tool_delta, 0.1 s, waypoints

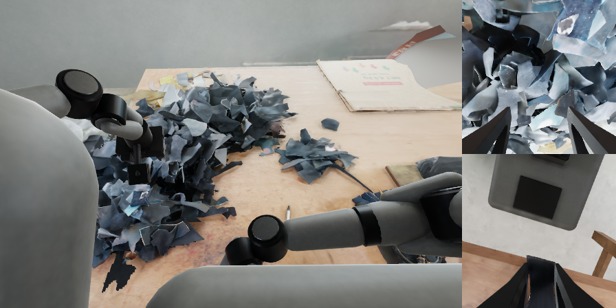R 9 615 109, 8 98 -20, -96 2 -29, 23. L -215 436 410, -7 96 26, -98 -3 -18, 52. Base. Camera 628, 0 72 70, 100 0 0

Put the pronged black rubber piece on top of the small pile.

R500503498498500501477 L499501500500499500502 B500500499
